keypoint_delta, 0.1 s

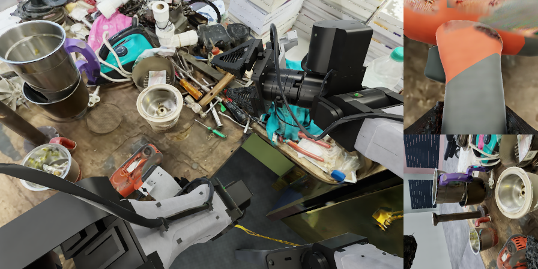R 61 352 293, -81 38 45, 39 92 -7, 94. L -72 564 110, -53 75 40, 59 -1 81, 43. Camera 633, 4 90 43, 100 -4 0

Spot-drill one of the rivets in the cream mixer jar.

R500500500498496500502504500 L494474504459471489508470559
